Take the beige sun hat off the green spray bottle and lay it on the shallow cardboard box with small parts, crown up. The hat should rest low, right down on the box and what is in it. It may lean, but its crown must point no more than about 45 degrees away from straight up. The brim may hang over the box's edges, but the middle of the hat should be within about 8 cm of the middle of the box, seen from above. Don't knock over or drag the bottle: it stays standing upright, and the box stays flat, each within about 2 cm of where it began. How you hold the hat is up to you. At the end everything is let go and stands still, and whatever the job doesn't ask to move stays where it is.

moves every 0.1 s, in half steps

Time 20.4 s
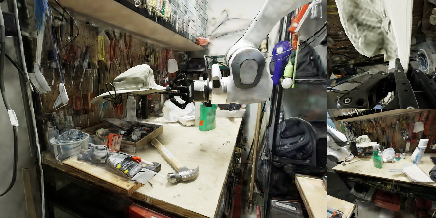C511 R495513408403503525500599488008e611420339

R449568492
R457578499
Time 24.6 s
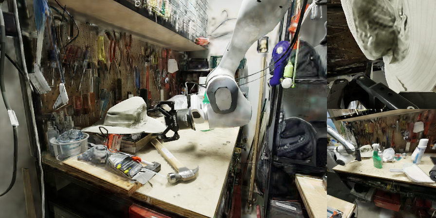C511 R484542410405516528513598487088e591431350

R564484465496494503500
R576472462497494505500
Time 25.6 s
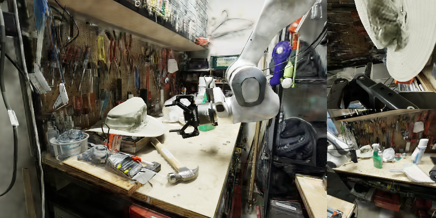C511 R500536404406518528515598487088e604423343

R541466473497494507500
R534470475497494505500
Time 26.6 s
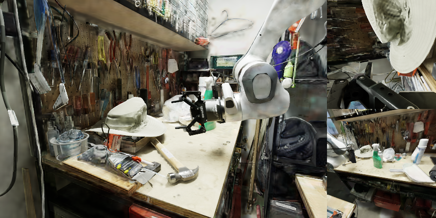C511 R506532401405516526513598486088e610420340

R499496496
hold
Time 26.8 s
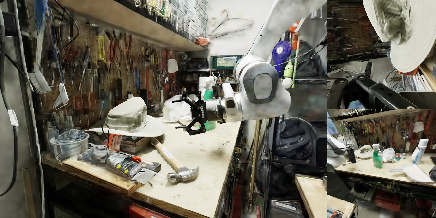C511 R506532400404515525512598486088e610420340

hold
hold
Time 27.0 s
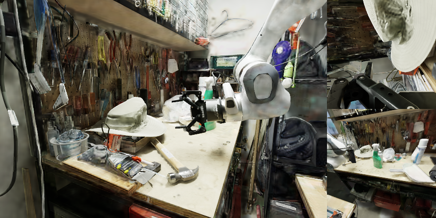C511 R506532400404515525512598486088e610420340

hold
hold
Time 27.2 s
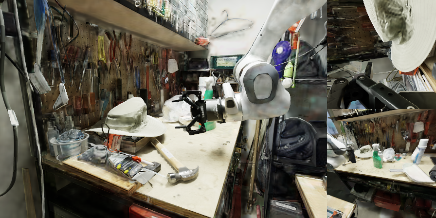C511 R506532400404515525512598486088e610420340

hold
hold
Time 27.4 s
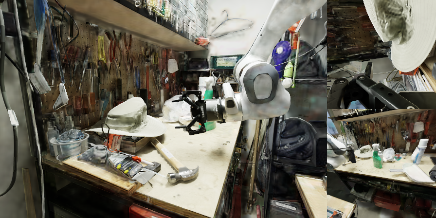C511 R506532400404515525512598486088e610420340

hold
hold
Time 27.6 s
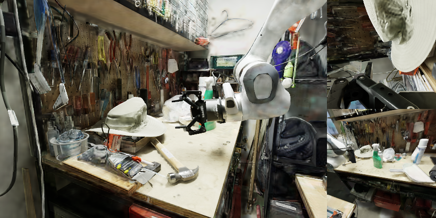C511 R506532400404515525512598486088e610420340

hold
hold
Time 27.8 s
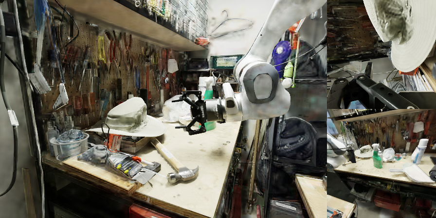C511 R506532400404515525512598486088e610420340

hold
hold
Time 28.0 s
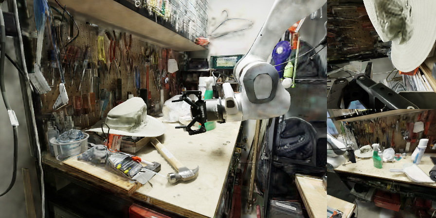C511 R506532400404515525512598486088e610420340

done
